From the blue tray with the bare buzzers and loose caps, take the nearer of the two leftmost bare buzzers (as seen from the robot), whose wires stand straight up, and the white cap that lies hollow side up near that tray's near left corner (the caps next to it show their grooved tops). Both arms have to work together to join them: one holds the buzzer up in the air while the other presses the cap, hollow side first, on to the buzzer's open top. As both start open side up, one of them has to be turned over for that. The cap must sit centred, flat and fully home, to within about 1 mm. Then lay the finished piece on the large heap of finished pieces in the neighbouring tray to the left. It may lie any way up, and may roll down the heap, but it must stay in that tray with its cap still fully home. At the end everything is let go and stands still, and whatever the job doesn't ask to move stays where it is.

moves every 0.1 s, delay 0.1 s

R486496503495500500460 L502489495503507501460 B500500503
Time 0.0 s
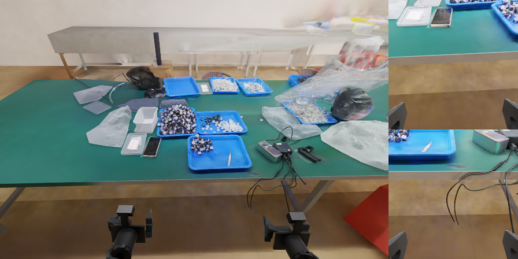C539 R581662325500537593600499501089e574651167 L456659329501534594600502499090e459652169 E500538

R471491506490500500460 L505480489506513503460
R474487507494499500460 L502485491505510503460
R474481511496499500478e495508519 L498489489504509504477
R476486509492501499495e494509524 L504484488505514503493
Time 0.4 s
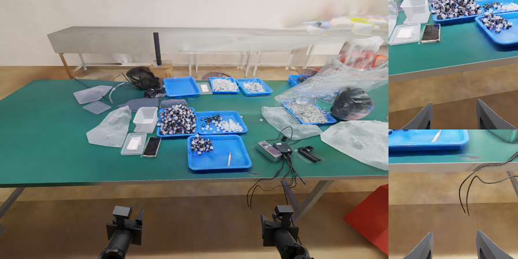C539 R572662326499547588600501500037e570653171 L457652326512527596599505487037e451649166 E500538

R477490506494499499500 L504487490504511503500
R476483510496499500500 L498486490504509504500
R474486509492500499500 L504481488506513503500
R476491506493500500500 L504488490504510502500
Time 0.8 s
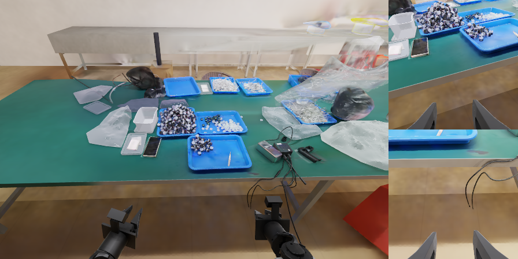C539 R564660327501558581600499500034e568655178 L460644323527520594595509471034e442646164 E500538

R473488508497500501500 L498487491504509504500
R489492505496501500500e609505543 L501493494503507502500
R477492505491499500500e635506568 L503485491504510503500e479493498
R485491505492498499500e633508567 L499492494503506503500
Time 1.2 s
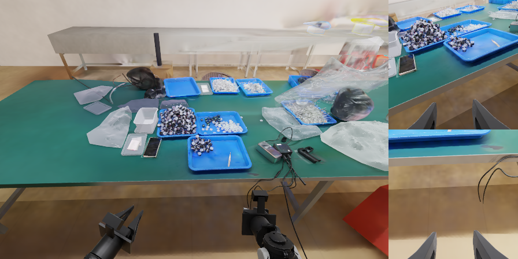C539 R550654328499562579600502499034e562652183 L457634318538514591591514460034e431638160 E500538

R482489508487499496500e624504588 L503488491504510503500
R467492507485497497500e590492581 L504483488506514503500
R469495503483497496500e566480566 L501488491504510503500
R481498502486498494500e545471549 L497496497500503502500
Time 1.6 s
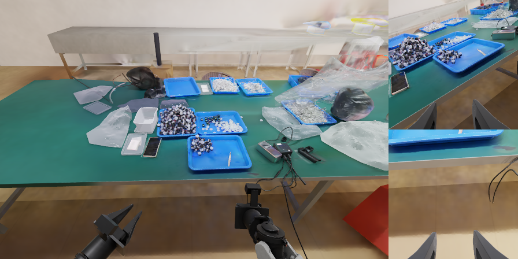C539 R548655332498566575600505499034e584658196 L463631316551508585583521448034e427639162 E500538

R478499505489498496500e516470535 L499490494502506502500
R487495507493499497500 L502489493502506502500
R481491507496500500500 L501483491503509503500
R482492502493500499500 L499488495502506502500
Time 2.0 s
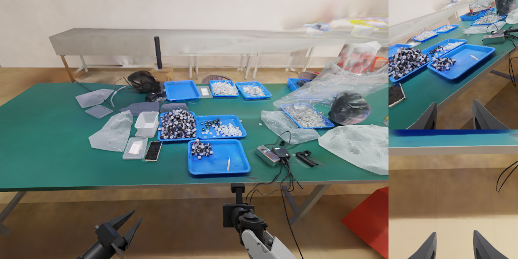C539 R536660331500576565600501500034e585653205 L458631313559506581577525442034e416632161 E500538

R489493501495500499500 L499494496501504502500
R485491505495501500500 L501488494502507502500
R487491505494501499500 L503489494502506502500e501468502
R477494506494500500500 L503481493504509503500e495467505
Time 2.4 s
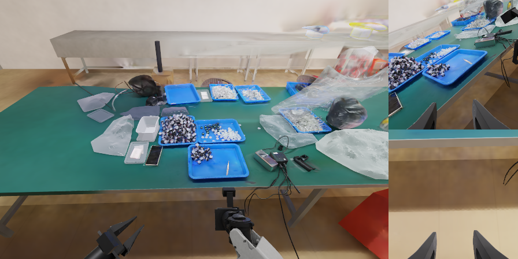C539 R529672332499580559600501501034e580655208 L459639310564504576572529438034e417633159 E500538

R481491503494500499500 L501487495502506502500
R490491503496500499500 L500493498500503501500
R484492504493500499500 L504488496503507502500
R472497508493500501500 L511479491506513504500
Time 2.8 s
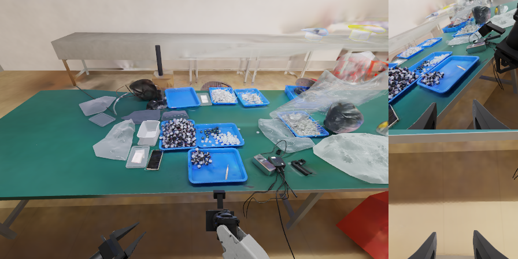C539 R526684333498584554600501502034e577659211 L463648307570502572567533434034e420636160 E500538

R477495506492501499500 L508483494504510503500
R484489503495500499500 L500491500501503502500
R484490503494500499500 L505492498502506502500
R482497505492500498500 L513488495504510503500
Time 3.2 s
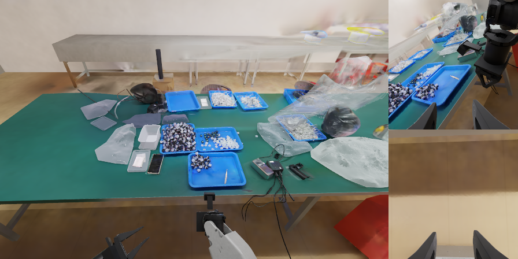C538 R515692337498589546600502501034e565656217 L464650308578500562557539428034e412634167 E500538

R479496507492500499500 L514486496505510503500
R481490505495500500500 L505488500503505503500
R486490504496500500500 L504492500502504502500
R488493503496500500500 L507496498502505502500
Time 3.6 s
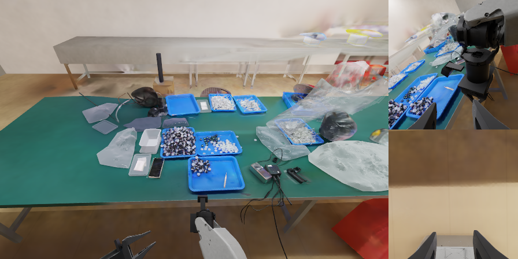C538 R507703337499592538600501500034e557657220 L466656307584498554549545425034e410637171 E500538

R489497503496500499500e489478511 L509499498502506502500e503487510
R491497503496500499500 L506498501501504502500
R491493504 L504494502501503501500
R491495504498500500500 L505498500501503501500
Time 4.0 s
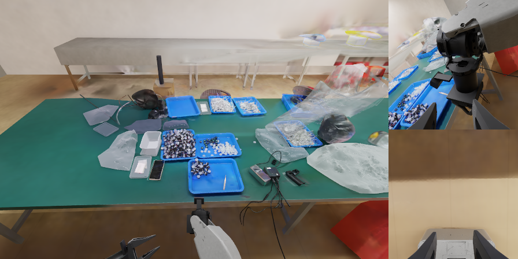C539 R507712334500594533600500499034e555659219 L472664303588498547542548423034e412642171 E500538

R492498503e493485509 L506500499501504502500
R493497503497500499500 L505500499501504502500
R495495503 L502499500
R498495503e499497503
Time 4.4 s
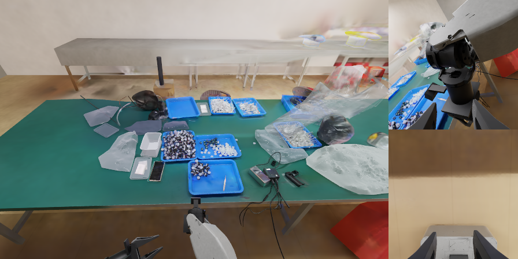C540 R503714335500595530600500499034e552657223 L473665303590498543539550423034e411641174 E500538

R500496502e502502500
R501498502 L499503499
R501498501 L499503499
R501498502e503504499 L499503499
R501498501 L500502499
R500498501e502504499
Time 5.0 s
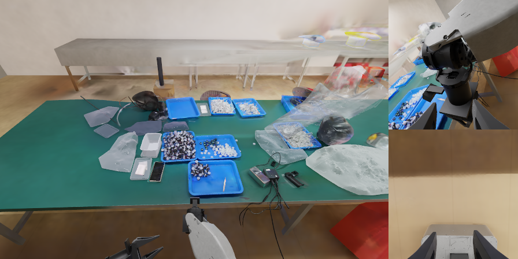C539 R504712337500596529600500500034e553655225 L475664305590498543538550422034e413640176 E500538

hold
Re502504499
B505500500
B510499500
B515499500
B518498500
B519497500
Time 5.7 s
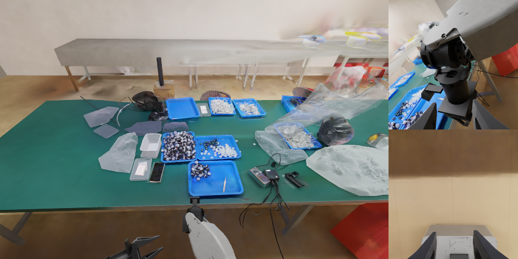C539 R502711340500596530600500499034e551654228 L473663307590498543538551422034e411639179 E500538

B520497500
B520497500
B520497500
B520497500
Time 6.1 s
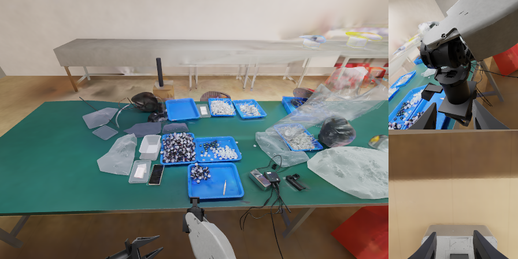C540 R503717336500595530600500501034e553659224 L475668303590498544539551423034e415644173 E500538

B519496500
B519496500
B519496500
B519497500
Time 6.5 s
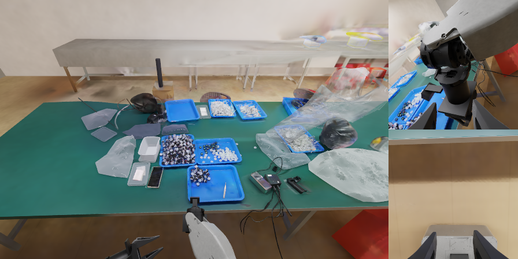C539 R499715339500595530600500500034e548658227 L471667306590498543538551422034e409642177 E500538

B520497500
B520497500
B520497500
B520496500
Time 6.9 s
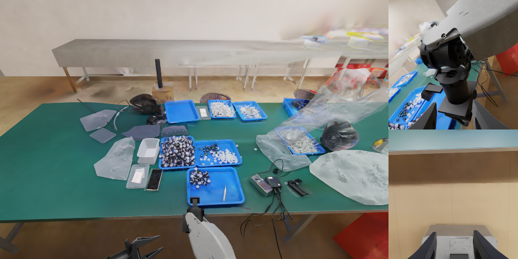C538 R503714339500595530600500500034e551657227 L474666306590498543538551422034e412641177 E500538

B519496500
B519496500
B519497500
B519497500
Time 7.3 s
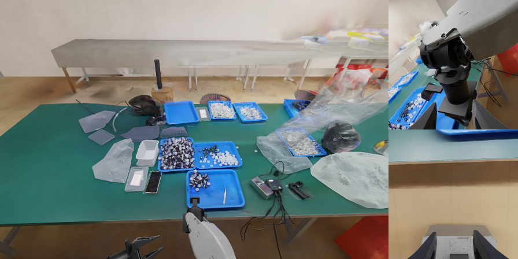C539 R505712337500595530600500500034e554655225 L477664304590498543538551423034e415640175 E500538

B520497500
B520497500
B520496500
B520496500
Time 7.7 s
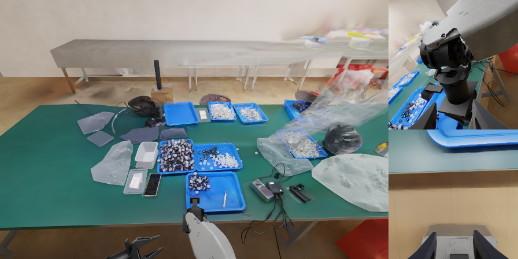C539 R497713335500595530600500500034e545656223 L468665302590498543538551422034e406640174 E500538

B519496500
B519497500
B519497500
B519497500
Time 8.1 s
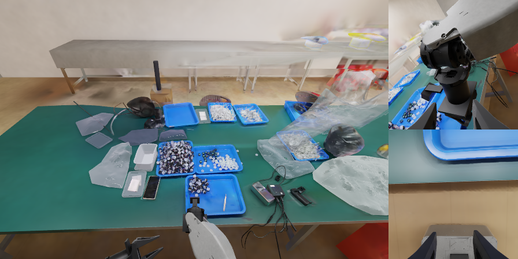C538 R503713336500595530600500500034e552656224 L474665303590498543538551422034e413641174 E500538

B520497500
B520496500
B520496500
B520496500
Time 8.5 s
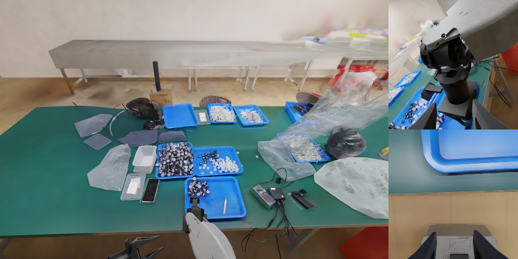C538 R501712340500595530600500500034e550655228 L472664307590498543538551423034e411640178 E500538

B519497500
B519497500
B519497500
B519497500
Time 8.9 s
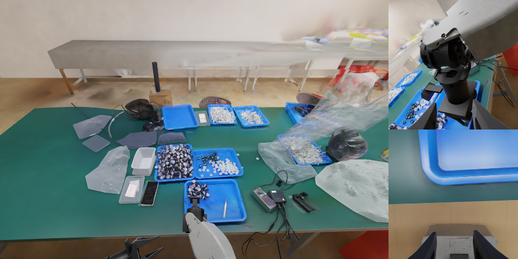C538 R504711339500595530600500500034e553654226 L475662306590498543538551422034e414638177 E500538

B520496500
B520496500
B520496500
B520497500
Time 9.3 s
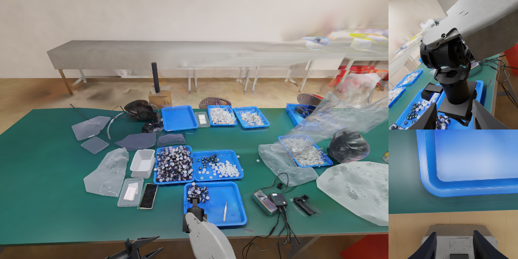C539 R506711338500595530600500500034e555654226 L477663305590498543538551423034e416638176 E500538

B519497500
B519497500
B519497500
B519496500
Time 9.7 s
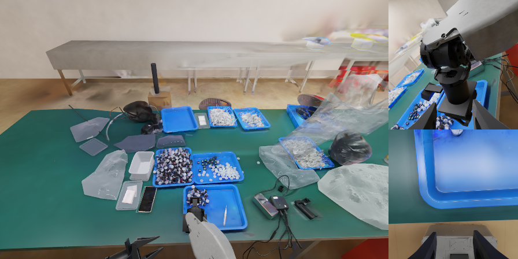C539 R497715336500595530600500500034e546657224 L469666303590498543538551423034e407642174 E500538

B520496500
B520496500
B520497500
B520497500
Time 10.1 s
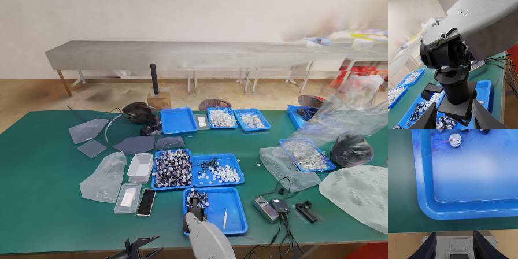C538 R504711339500595530600500500034e554654227 L476663306590498543538551423034e415639177 E500538

B519497500
B519497500
B519496500
B520496500
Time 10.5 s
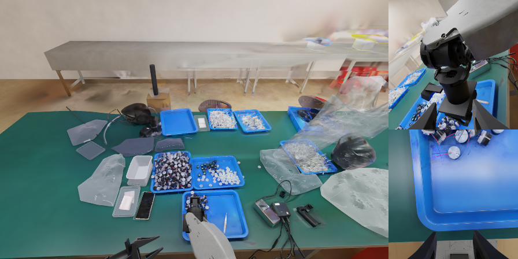C539 R506714335500595530600500500034e555657223 L478666302590498543538551422034e416641174 E500538

B520496500
B520497500
B520497500
B519497500
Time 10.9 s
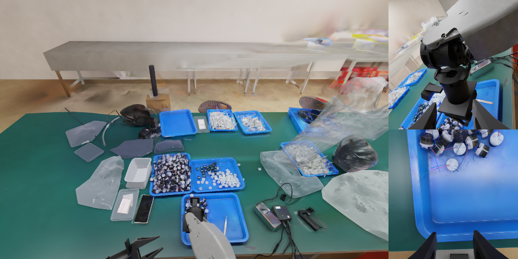C538 R507710341500595530600500500034e556653229 L478662308590498543538551422034e416637180 E500538

B519497500
B519496500
B519496500
B520496500
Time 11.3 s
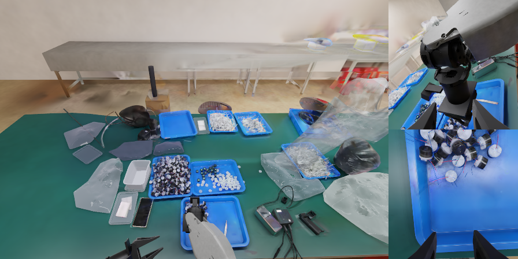C539 R506711339500595530600500499034e555654226 L478663306591498542537551422034e415639178 E500538

B520497500
B520497500
B520497500
B520497500
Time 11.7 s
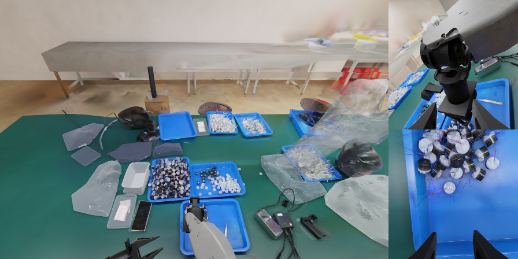C538 R505716337500595530600500500034e554659225 L476668304590498543538551422034e414643176 E500538

B519496500
B519496500
B519496500
B519497500
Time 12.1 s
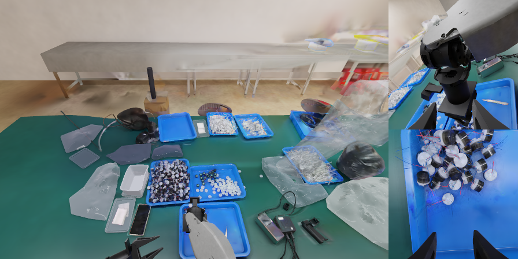C538 R503712337500595530600500500034e552655225 L475664304590498543538551423034e413640175 E500538

B520497500
B520497500
B520497500
B520496500
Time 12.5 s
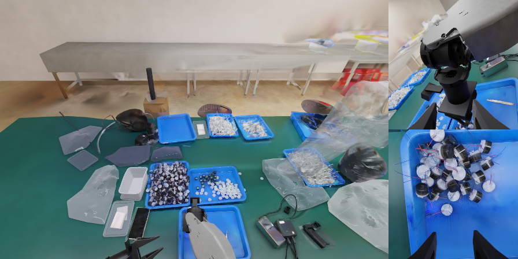C539 R504711339500595530600500499034e553654226 L476663306590498543537551422034e413639178 E500538

B519496500
B519496500
B519497500
B519497500
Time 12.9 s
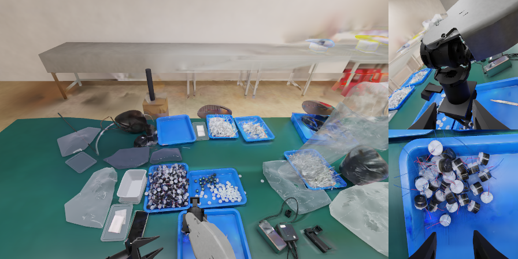C539 R504713337500595530600500500034e553656225 L475665304590498543538551423034e414640175 E500538

B520497500
B520497500
B520496500
B520496500
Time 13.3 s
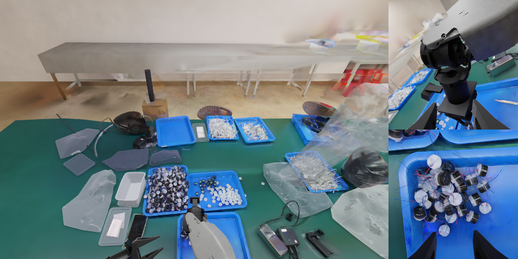C539 R505714340500595530600500500034e555657228 L477666307590498543538551423034e416641178 E500538

B520496500
B519497500
B519497500
B519497500
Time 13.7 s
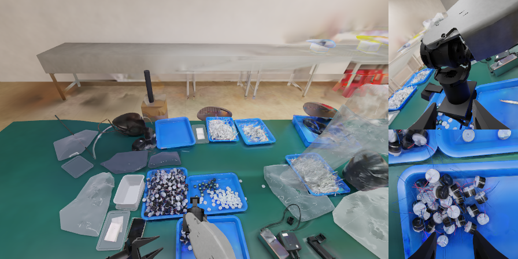C539 R499715334500595530600500499034e548658221 L471667301590498543538551422034e409643172 E500538

B519497500
B520496500
B520496500
B520496500
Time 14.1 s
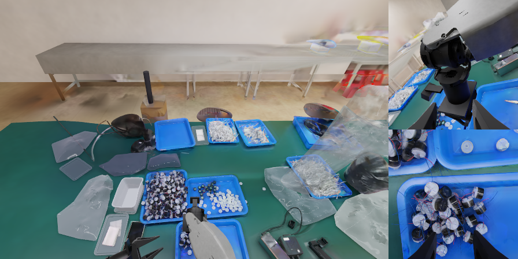C539 R504714338500595530600500499034e552657225 L475666305591498542537551422034e412641177 E500538

B520496500
B519497500
B519497500
B519497500
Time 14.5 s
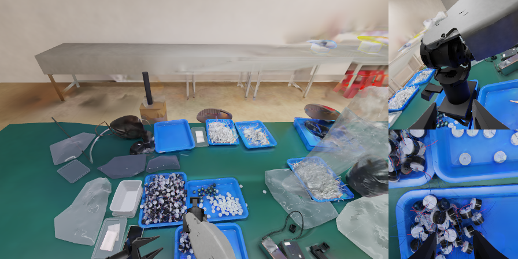C539 R506714334500595530600500500034e555657222 L477666302590499543538551422034e415641173 E500538

B519497500
B520496500
B520496500
B520496500
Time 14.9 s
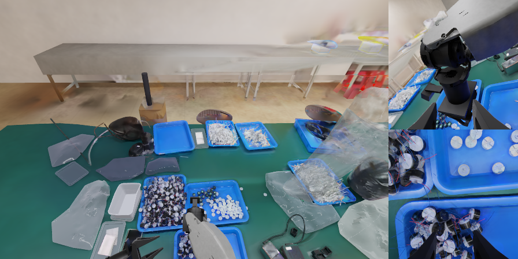C539 R504713337500595530600500500034e553656225 L476665304590499543538551423034e414641175 E500538

B520497500
B519497500
B519497500
B519497500
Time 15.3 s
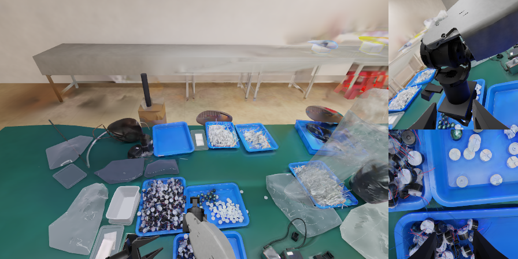C538 R503713339500595530600500499034e551656226 L474665306591498542537551422034e411640178 E500538

B520496500
B520496500
B520496500
B520497500
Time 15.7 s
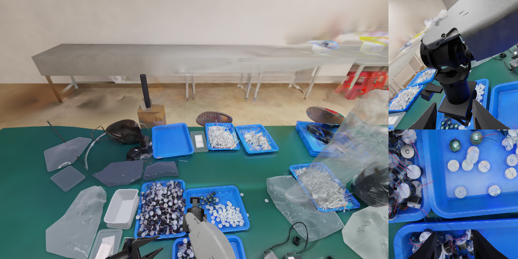C539 R503709340500595530600500500034e553652228 L475661307590498543538551423034e414637178 E500538

B519497500
B519497500
B519497500
B520496500
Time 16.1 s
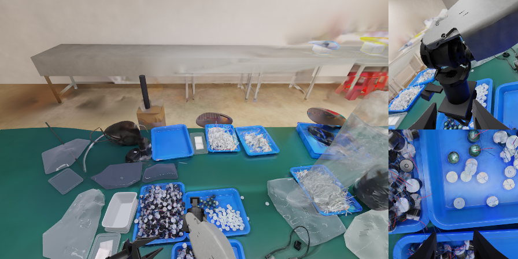C539 R503714338501595530600500498034e550657225 L474666306591498541536551422034e410641178 E500538

B520496500
B515497500
B510498500
B505498500
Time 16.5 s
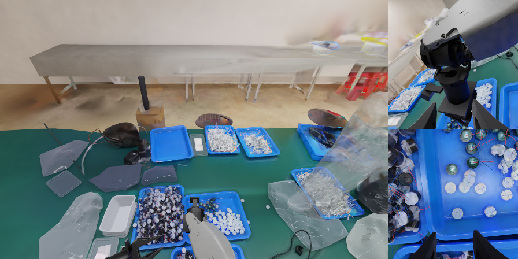C538 R504712338500595530600500501034e554654226 L476663305590498544539551423034e415639176 E500538

hold
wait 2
R501506498497499500500
R502512497494498500500
R504516497492497499500
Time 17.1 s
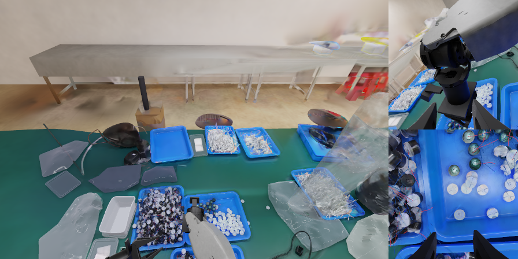C539 R505715336498596528600501502034e557656226 L478666303590499544539550423034e418640174 E500538

R509514500492498498500 L500498500
R509512501492498498500 L500496501
R506512501492498499500 L500497501
R503511500492497499500e512487524
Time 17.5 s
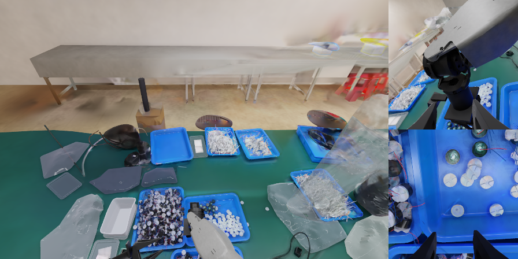C539 R502722336499599516600501503034e556652235 L473666306590499543537550422034e412638178 E500538

R504513501492497499500
R507515503492498498500 L500503500
R508513505493499498500e509492526 L500502500
R506506505496499499500e507496517
